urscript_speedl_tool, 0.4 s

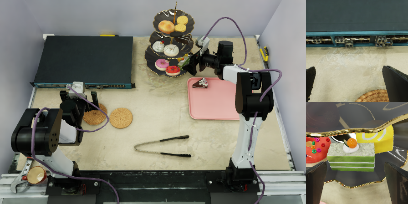R 185 891 694, -75 36 55, 59 1 80, 77. L -291 900 512, 0 23 97, 100 3 -1, 88. Camera 954, 1 88 47, 100 -1 0

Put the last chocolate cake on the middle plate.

speedl(in_tool([0.022, -0.007, -0.105, 0.00, 0.00, 0.00]), a=5) # right
rq_move(30) # right
speedl(in_tool([0.000, 0.000, 0.000, 0.00, 0.00, 0.00]), a=5) # left
rq_move(0) # left
